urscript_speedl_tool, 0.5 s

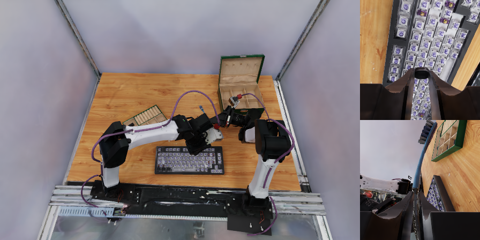R 130 819 487, -94 -3 33, 7 95 29, 9. L 54 863 343, 40 92 1, 24 -10 -97, 19. Camera 954, -2 86 51, 100 3 0

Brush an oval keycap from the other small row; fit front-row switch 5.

speedl(in_tool([0.000, 0.000, 0.000, 0.00, 0.00, 0.00]), a=5) # right
rq_move(255) # right
speedl(in_tool([-0.011, 0.089, 0.037, 0.01, -0.10, 0.38]), a=5) # left
rq_move(255) # left
